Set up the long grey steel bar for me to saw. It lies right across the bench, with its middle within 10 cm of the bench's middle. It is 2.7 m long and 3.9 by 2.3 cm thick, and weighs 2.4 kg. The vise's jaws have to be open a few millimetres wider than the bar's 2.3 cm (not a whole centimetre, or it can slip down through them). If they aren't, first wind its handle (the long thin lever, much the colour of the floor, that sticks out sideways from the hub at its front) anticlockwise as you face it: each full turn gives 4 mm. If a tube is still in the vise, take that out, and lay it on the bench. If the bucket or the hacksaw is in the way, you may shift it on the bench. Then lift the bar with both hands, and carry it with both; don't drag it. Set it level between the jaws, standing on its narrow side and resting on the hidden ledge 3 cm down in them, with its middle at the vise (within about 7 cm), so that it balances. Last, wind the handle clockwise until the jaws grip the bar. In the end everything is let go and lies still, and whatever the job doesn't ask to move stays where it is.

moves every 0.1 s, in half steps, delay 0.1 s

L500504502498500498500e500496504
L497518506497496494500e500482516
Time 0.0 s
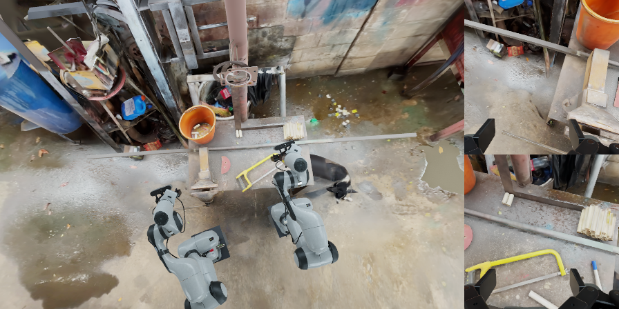C573 R553871359485588545595499532090e585828212 L381868297482586547594500535089e447829160

L493538511491492487500e498464536
L486564517486486476500e496440562
L480590522481478468500e490416592
L471614527476472461500e483396621
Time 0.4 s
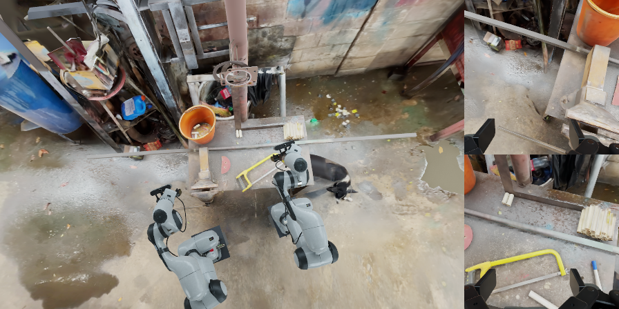C573 R553871359485588545595499532090e585828212 L381873297486589544592495538089e447826164

L467636529472466457500e468386648
L465654527469460451500e452384672
L465668523465454448500e434390690
L466678515464450444500e414402706
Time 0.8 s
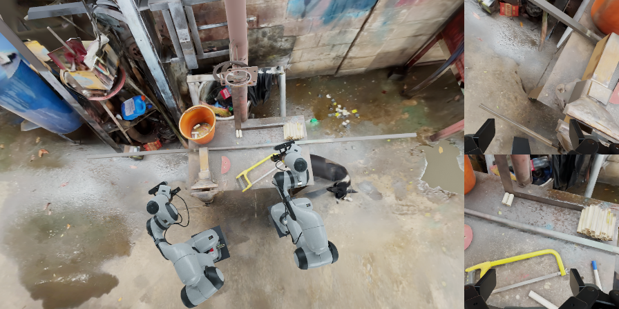C573 R553871359485588545595499532090e585828212 L378894299502595532582481554089e444813180

L469688505462446444500e395420714
L474694495462442442500e377444716
L482700484462440442500e361468711
L493698475464440444500e351494698
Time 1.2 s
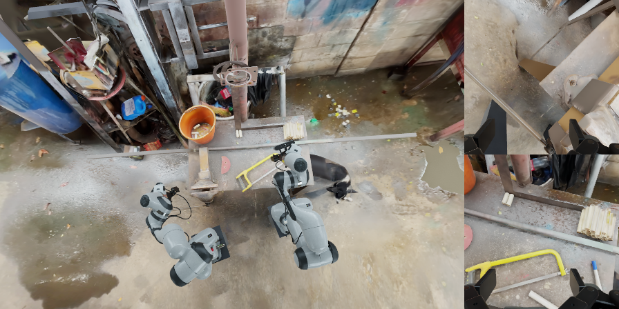C573 R553871359485588545595499532090e585828212 L375926296527595517552471580089e428802210

L504694466463440446500e345518679
L514684461465440450500e345540659
L522670460467442454500e351554635
L530652461470448459500e364564612
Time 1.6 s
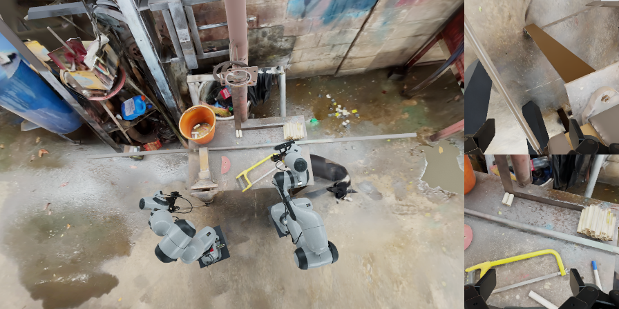C573 R553871359485588545595499532090e585828212 L377951289545589512522476595089e410803231

L534632463474454463500e378568590
L531608469477460469500e398564568
L526582481482468476500e421554548
L517552492488476485500e447538531
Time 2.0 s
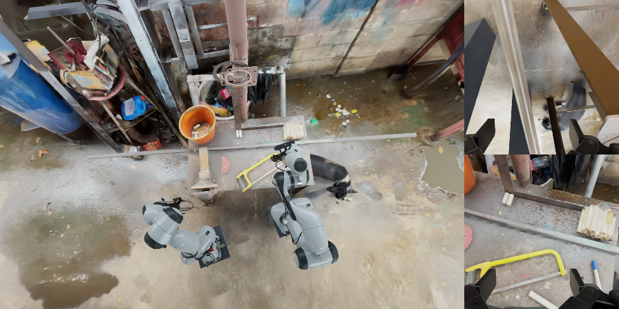C573 R553871359485588545595499532090e585828212 L383972280559580512495490599089e393812245

L508526505495484491500e472522515
L503508512498490498500
L501500514500494500500
L501496512
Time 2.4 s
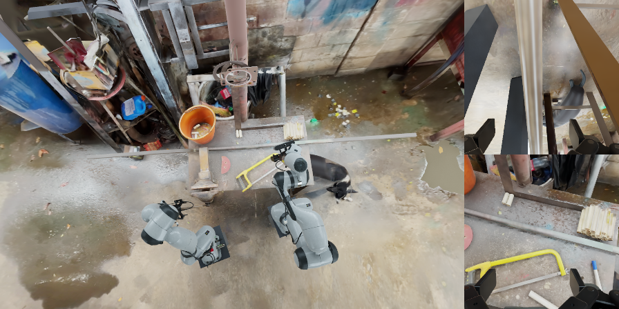C573 R553871359485588545595499532090e585828212 L384976279561578512490492599089e388815248

L501496512
L501498510
L501498508
L502498504
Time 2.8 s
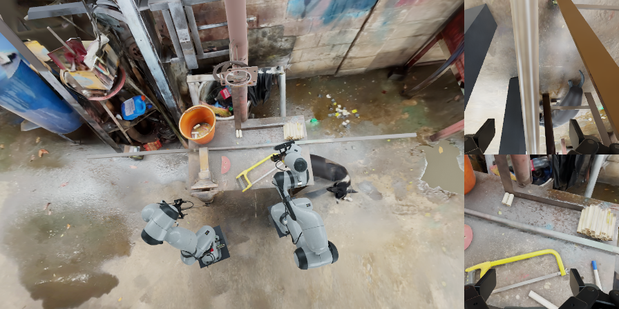C573 R553871359485588545595499532090e585828212 L384976280561578513488492599089e388815248

hold
hold
hold
hold
hold
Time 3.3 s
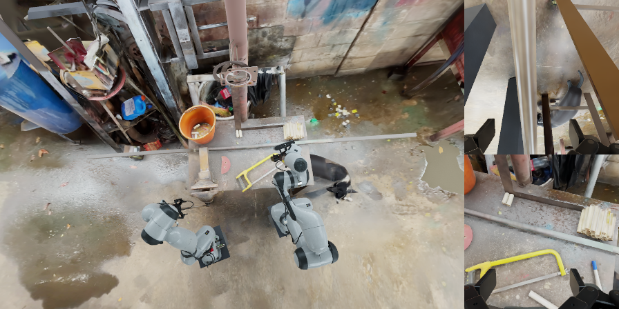C573 R553871359485588545595499532090e585828212 L384976280561578513488492599089e388815248

hold
hold
L502498500500500500460
L500498500500500500460
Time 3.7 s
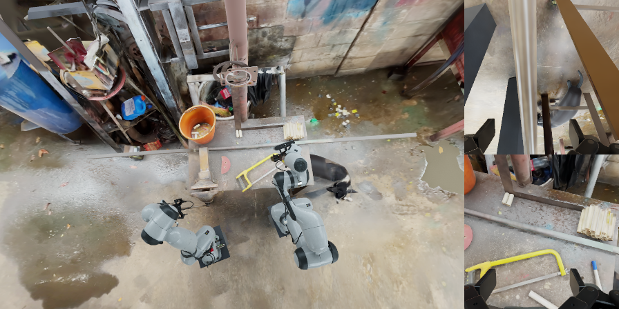C573 R553871359485588545595499532090e585828212 L384976280561578514488492599088e388815248

L500498500500500500460
L500498500500500500460
L500498500500500500460
L500498500500500500460
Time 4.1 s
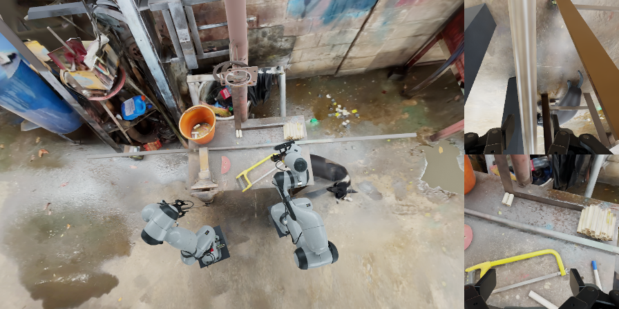C573 R553871359485588545595499532090e585828212 L384976280561578514488492599034e388815248

L500498500500500500466
L500496504500500500481
L500496504500500500481
L500496504500500500481
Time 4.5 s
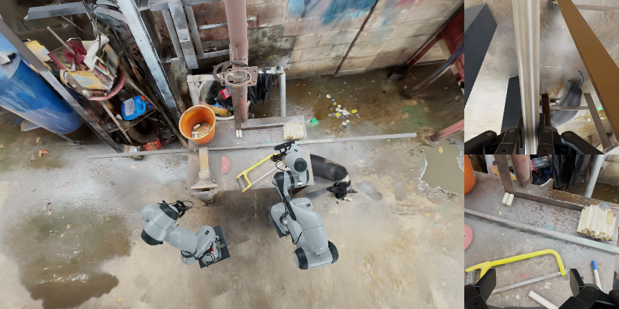C573 R553871359485588545595499532090e585828212 L384976280561578513488493599019e387816249

L500496504
L500496504
L500496504
L500496504
L504508504500500496490
L508518505501500494490
L517540506499500488490
L527560507498500482490
R487508489498492498500 L543584509497500476490
R476516475497484494500 L559604510497500470490
R469520469495480491500 L565608511497502470490
R456524455493472489495 L579608510499504468490
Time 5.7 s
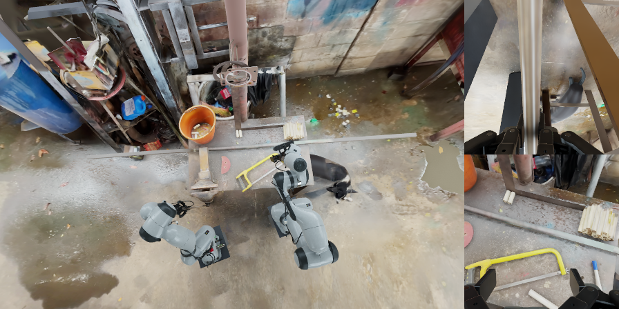C573 R551873358485589543593498537090e586828212 L388984280567574512486496599019e381823253

R450528444491466487495 L587604511502504466490
R451526445493466487495 L585590513503504468490
R448526440493464487500 L593582514504504466490
R448528436493464487500 L601576515504504466490
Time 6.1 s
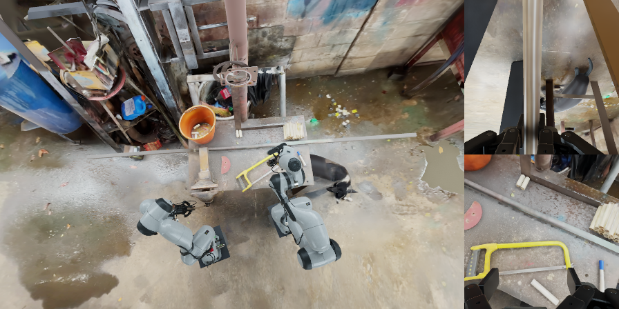C573 R545877352485592536587495549085e589828213 L395994280574566510487499599018e373834259

R452526437495466489500 L597566514505504468490
R451526435495464489494 L607558515506504464490
R451528433495462489494 L615552516506504460490
R452524437495464489494 L611544516508502461490
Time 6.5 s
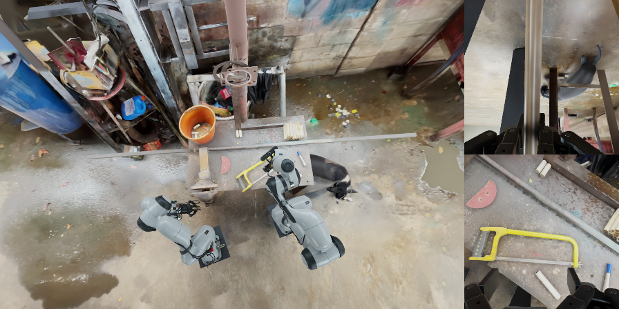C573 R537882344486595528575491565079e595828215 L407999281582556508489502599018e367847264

R451526435495464489500 L619536516509500457490
R449528432493464489500 L625528517509500455490
R450526436493466491500 L619520516511498457490
R449528434491464491494 L623510517511498455490
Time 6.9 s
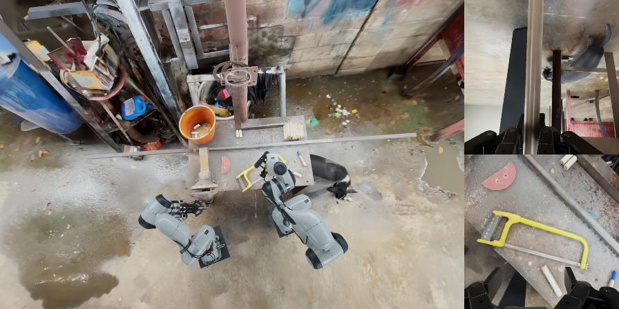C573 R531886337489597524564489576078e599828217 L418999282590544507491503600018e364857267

R447530434491462489494 L625500519511498455490
R450528440491466491494 L617494518511496457490
R446532440489464489500 L619484518511496457490
R444534440487464487500 L621474519509496455490
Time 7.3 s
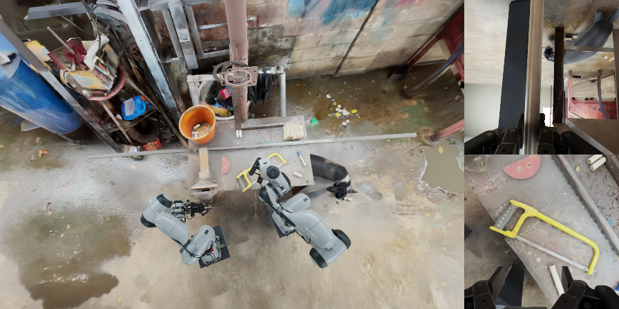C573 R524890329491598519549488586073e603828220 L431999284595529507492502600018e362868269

R448534444485466486500 L613470518509496457490
R445534446485464486495 L613460518509494455490
R445534446484462484495 L613450518509494455490
R449528450485466486495 L603448517509494457490
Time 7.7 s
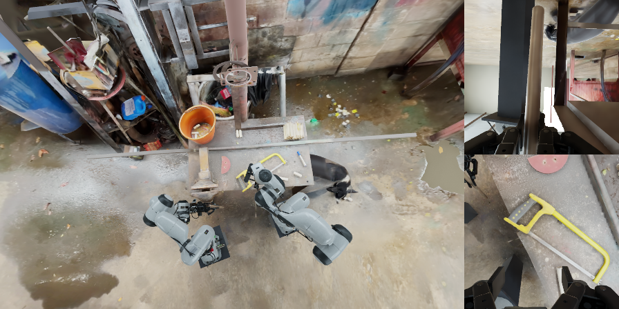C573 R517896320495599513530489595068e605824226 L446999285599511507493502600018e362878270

R451524453485466486500 L601438517509494455490
R450522457485464486500 L597430516509492455490
R452520461485466486500 L589430515509492457490
R452524461485464486494 L585420515509492455490
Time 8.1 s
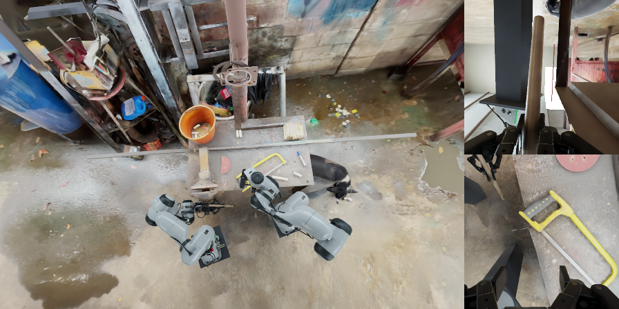C573 R512901314500600509513491599067e604819233 L458997286600495507493502600018e362884270

R452526459484464484494 L581412516509492455490
R454526463485466486494 L573414516507492456490
R450538459487474489500 L565410515507492454490
R445550452491480491500 L557408514507492452490
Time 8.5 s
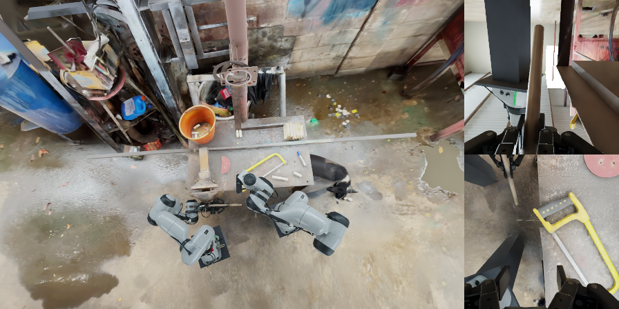C573 R508906309507600504496496600061e601814240 L467988287598479507493501600018e363889271

R445556452495484493500 L551410513507492454490e503550492
R449566450497490494495 L539422512504492458490e505548494
R455576453498496496495 L529432511504492462490
R459586451500500496495 L523440510504492466490
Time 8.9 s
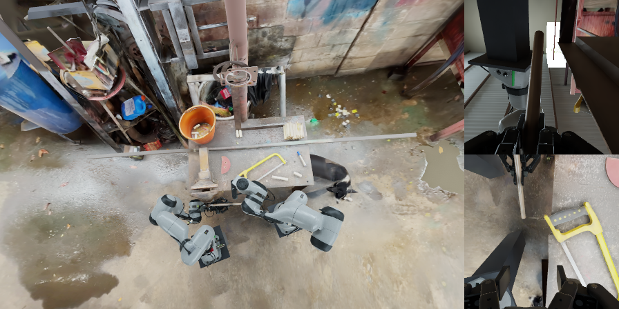C573 R501914303510599505489496599057e595809245 L472979287593464506493500600018e363892271

R470570461 L519452510503492470490
R476576463 L513462509502492476531
R477580465498502498500 L511472509502492482531e511522507
R478590463500504498500 L509478509504492484531e513516511
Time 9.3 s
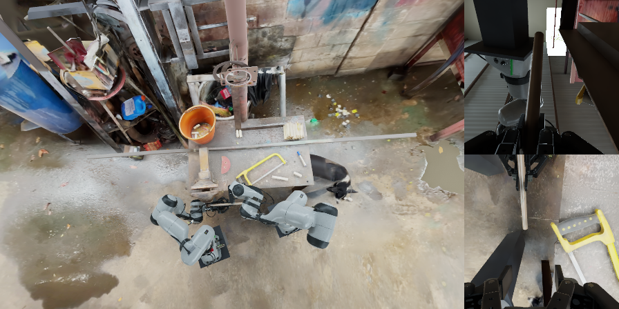C573 R498925299512599506487495599056e588806249 L473974289590457507492501600028e364894271

R481576466 L512492499503494490522
R484580464500504498500 L503512486502498496509
R483584466 L492524479
R483594466502502498500 L476532479
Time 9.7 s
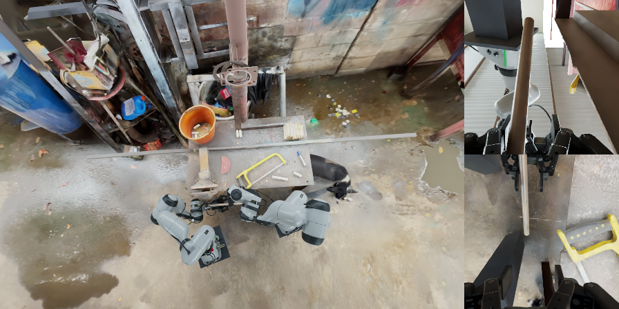C573 R496935296513599508488494599056e580803252 L472972291588453508491500600049e365895272

R489578473 L476530479e511520507
R492584477503502494494 L462536476e510522505
R492588485503502494494 L453540473
R491598487503502494494 L443544472
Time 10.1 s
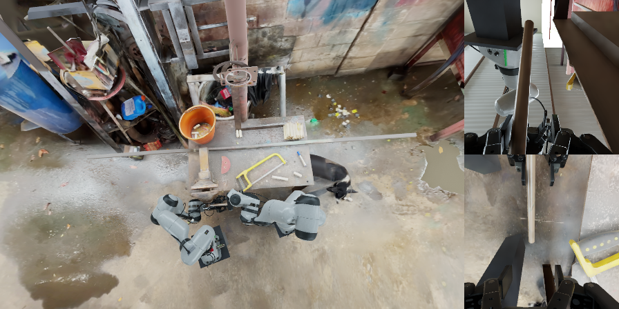C573 R495946291514599510488492599053e570801258 L467974290588453509490500599049e365895272

R493582487 L455540473
R495588485 L459536470499502508500
R495590489 L463532468498502516500
R493598491 L459528466498504524500e497452508
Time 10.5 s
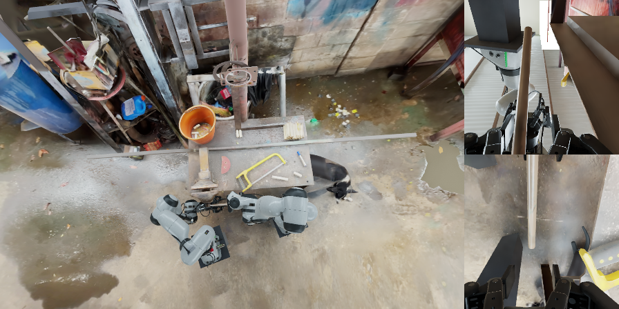C573 R495958290516598512487490599050e556801267 L459978290589455511488500599049e364895271

R491580487494504501500 L465520468498504524500e499448510
R493582487492504501500 L449518469499504530500
R494582495492504499500 L437518465498504538500
R498582502494504499500 L431520465496504540500
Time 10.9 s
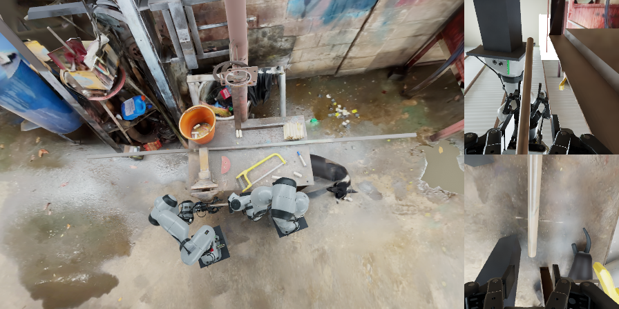C573 R496969290515598513486489598050e544804280 L452982289593464511488500599049e363891271

R498576498494504499500 L422520462495504544500
R497570494494504499500 L418520461495504544500
R495558491 L424520460496504542500
R493540491 L424520460494504542500
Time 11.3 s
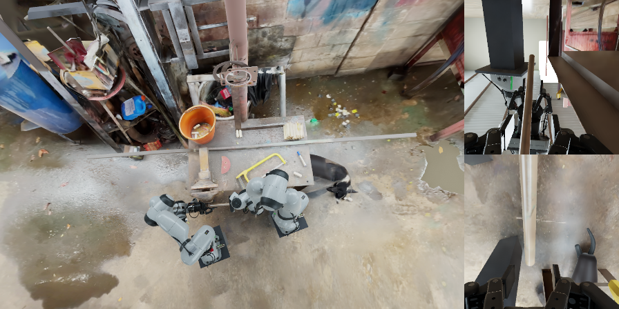C573 R498980291516598511488491599050e534811292 L437986288598485512488500599049e362878270

R491524493 L428520458494506542500
R490512495 L434520459494506538500
R490504497 L452514463495506530500
R492502497 L460512464495506526500
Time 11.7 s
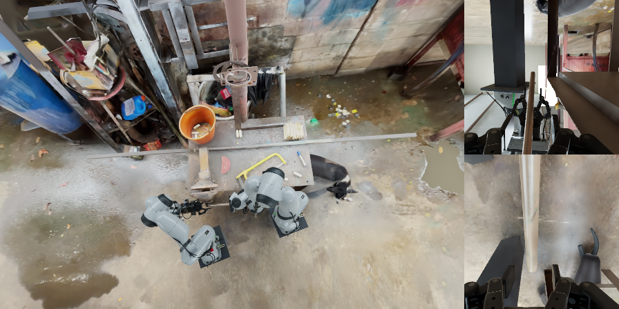C573 R498983291517598510488492599050e530813295 L427989287599501513487499599049e362870269

R494502497 L468514464494506523500
R494504497 L470514463494506521500
R496504498 L474512463494506517500
R498504498 L477510465494504515500
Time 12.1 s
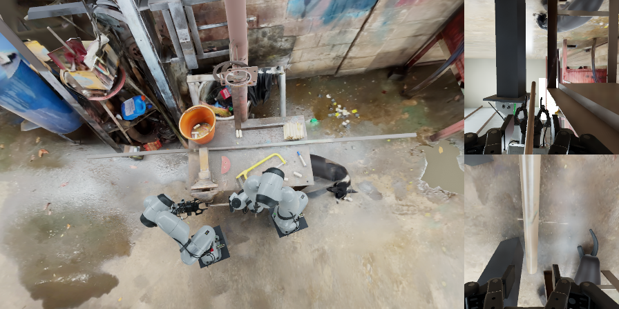C573 R497983291516598510488492599050e530813295 L421991286599510512488499599049e363865269

L479508466494504515500
L481508466495504514500
L481506468495504514500
L481506468495506514500
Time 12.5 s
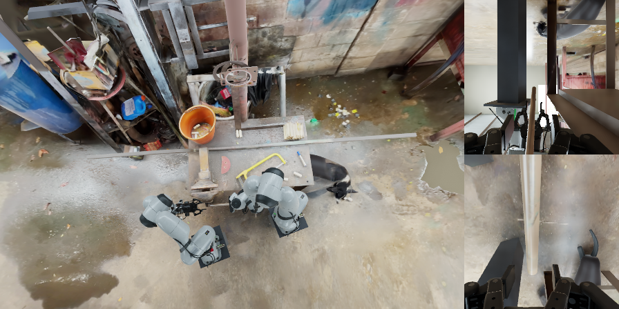C573 R497983290516598510488492599050e530814295 L417992285598515513488499599049e363862269

Re505502511 L485506468495506512500
Re505500511 L491504469495506510500
L497502470495506508500
L499502468495504506500
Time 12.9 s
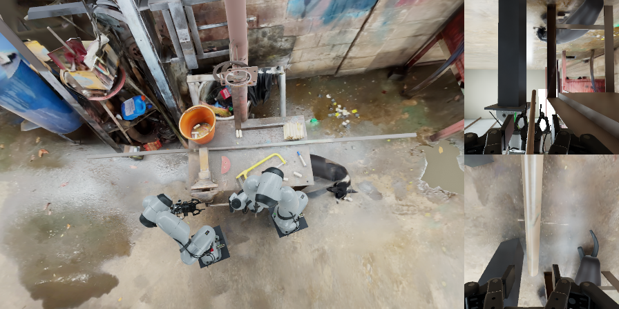C573 R496983290515598510488492599050e530814295 L416992285598518512488498599049e364861269

R502498502 L499502468495504506500
R502498502 L499502470495504506500
R504498502 L499500474497504506500
R504498502 L500498482
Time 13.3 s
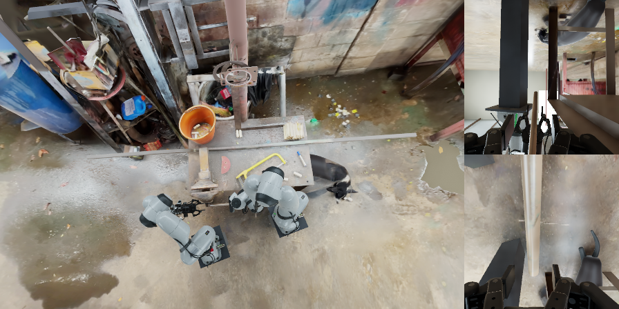C573 R496983290515598509489492599050e530814296 L416993283597519512488500599049e364861269

L499498490
L500498496
hold
hold
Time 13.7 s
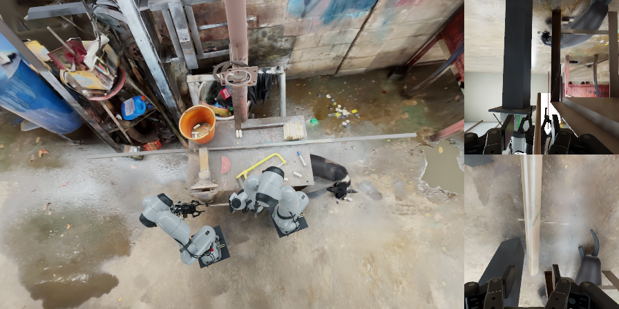C573 R497983290516598510489492599050e530814296 L416992281597521510490500599049e365859269

hold
hold
R500522504 L480494498499500508500
R502544504502500502500 L460484496498500516500
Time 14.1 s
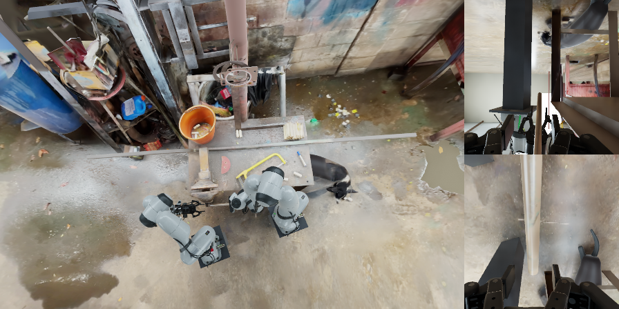C573 R497983290516598510488492599050e529815297 L415992281597522510490500599049e365857269

R502566504 L438468494497500526500
R500584498498502504500 L422452494497500532500
R497578492494502501500 L432448497495500530500
R495568489494502501495 L432444497495498532500
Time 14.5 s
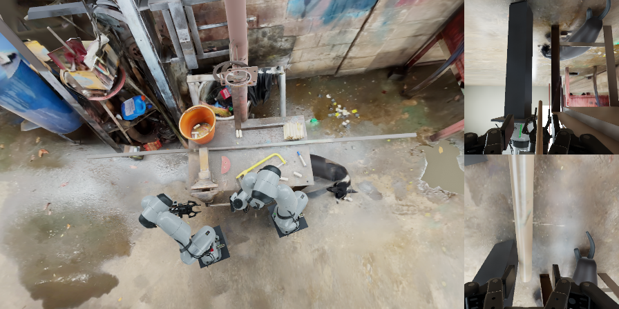C573 R498991293514598512487489599050e524820300 L405989280593535510490498600049e368849267

R493554489496502502495 L432446495492498533500
R493540491496502504495 L436452493491498531500
R493524491 L432448493491498531500
R495512493 L428446493490498533500
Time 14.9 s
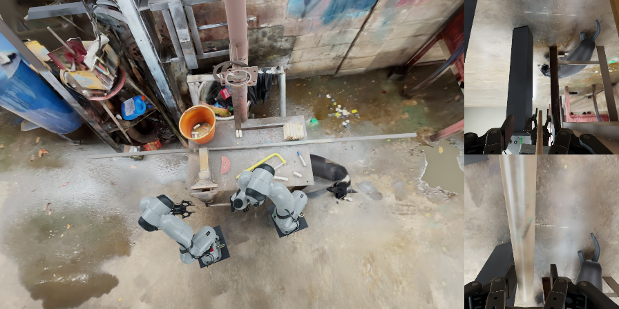C573 R498998292514598511487491599045e518826304 L394983279586550509491498600049e375836263

R495506493 L424446492490496533500
R497502494500502502460 L426436492492496533500
R497502492500502502460 L430430493492496535500
R499502492500502502460 L436428493492496533500
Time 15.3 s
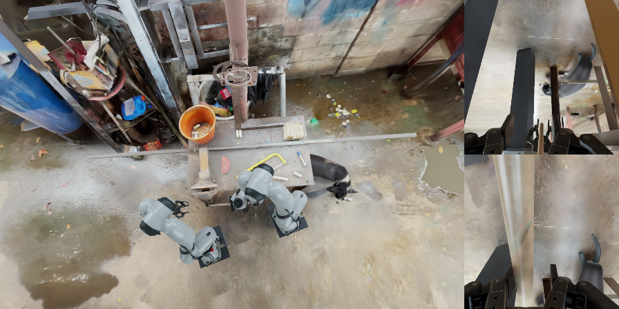C573 R497998292514599510488491599030e517827304 L382975277576564507492498600049e382824257

R503494494500502500471 L446418496492494533500
R505484507502500496482 L452412497492494533500
R507478507500500496482 L458412496493494531500
R513464507501500492482 L468404497495494528500
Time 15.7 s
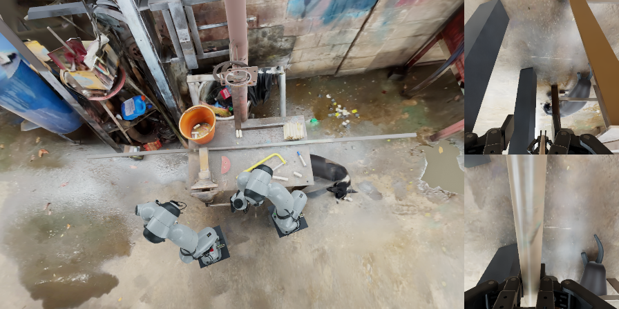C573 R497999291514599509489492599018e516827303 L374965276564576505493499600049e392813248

R519450508503498490490 L476400498496492524500
R525436509503496488490 L478398496498492522500
R535402510504494484490 L484380496498492524500
R543372511502494480490 L490364495498492524500
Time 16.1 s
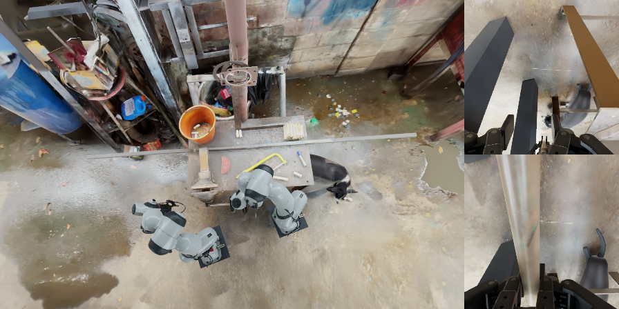C573 R499997291519598509491493599018e519825302 L371953275556582504493500600049e403805236

R543346511500494478490 L498346496498492524500
R539334510500496480490 L504336496500492522500
R527330509500496484490 L507332495500492522500
R515334508501496488490 L505334492498492524500
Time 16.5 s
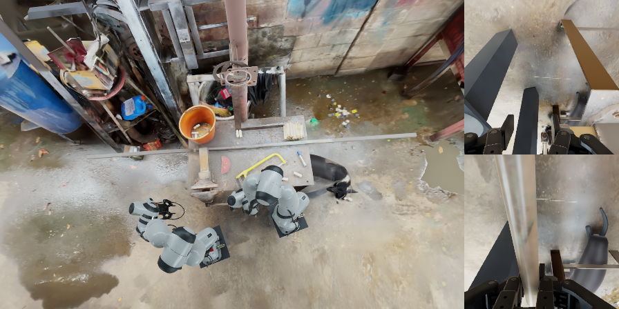C573 R505978291536593504491499600018e534812293 L371930274546589504493499600049e419801215

R501340506500496496490 L503338490496492524500
R491348505500496502490 L499342488496492524500
R481352506501496506490 L495354487496492522500
R473356505503496508490 L491364487496492520500
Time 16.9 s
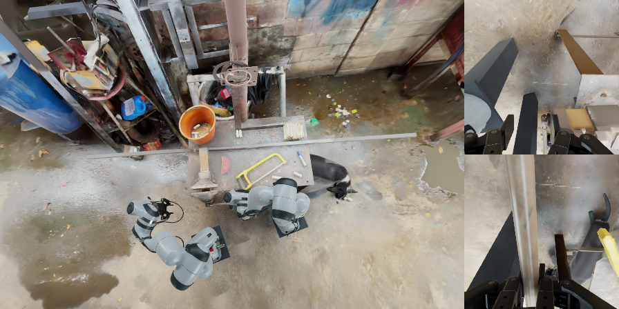C573 R506960291541591502491502600018e548803276 L373911273537593504494498600049e433803200

R467364505505496509490 L489388491494492517500
R461368504503496508490 L487410493493492513500
R464388502501498508490 L486432495493492509500
R460394502499498508490 L486452497493492505500
